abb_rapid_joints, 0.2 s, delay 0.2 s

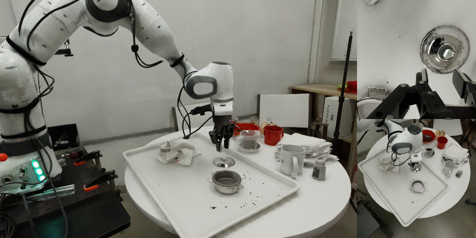R joints -1 48 -17 -98 24 144 54, 643 -183 90, 3 3 -100, 100 9 4, 40. Camera 47 -792 485, 51 81 -29, 83 -56 -7
MoveAbsJ [-0.7,48.0,-16.8,-97.8,24.1,144.2,53.8], vmax, fine, tool0;
g_MoveTo 40.5;

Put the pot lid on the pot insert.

MoveAbsJ [1.7,55.1,-17.6,-89.7,22.9,141.5,59.3], vmax, fine, tool0;
g_MoveTo 40.2;
